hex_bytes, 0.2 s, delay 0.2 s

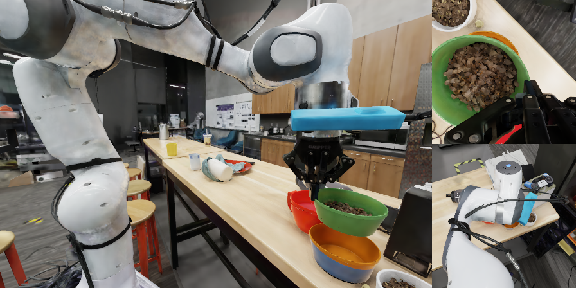R 200 165 342, 0 100 0, -96 0 29, 3. Camera 320, 0 15 99, 100 3 0

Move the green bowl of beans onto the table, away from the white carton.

8047FA7EA800800800FFE
